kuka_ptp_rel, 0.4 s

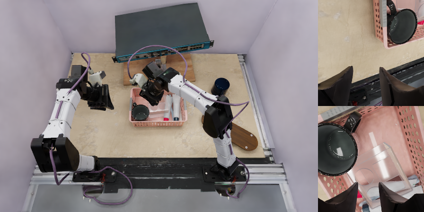R joints 44 120 111 -57 -9 -23, 331 35 131, 16 39 -91, 93 -36 1, 31. L joints 2 79 72 -63 24 -2, 269 243 182, 31 -40 -86, -8 -92 39, 43. Camera -160 17 970, 48 -1 -88, 0 -100 1

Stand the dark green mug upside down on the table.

R: PTP_REL {A1 -0.02, A2 0.05, A3 0.15, A4 -0.20, A5 -0.18, A6 -0.16}
R: GRIP(29.4)
L: PTP_REL {A1 2.66, A2 -0.01, A3 0.40, A4 -0.55, A5 0.50, A6 -1.93}
L: GRIP(43.0)
